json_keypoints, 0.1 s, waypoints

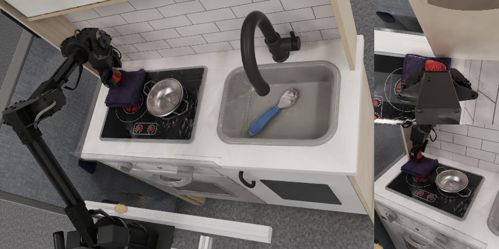R 399 176 109, -5 33 -94, 99 14 0, 55. Camera 11 -500 764, 31 52 -80, 21 -86 -47
{"arm": {"points": [404.4, 136.1, 221.7, 361.5, 170.4, 108.6, 435.9, 180.8, 108.5]}}

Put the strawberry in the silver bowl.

{"arm": {"points": [404.9, 138.8, 216.0, 361.1, 173.3, 103.3, 436.0, 182.9, 102.4]}}
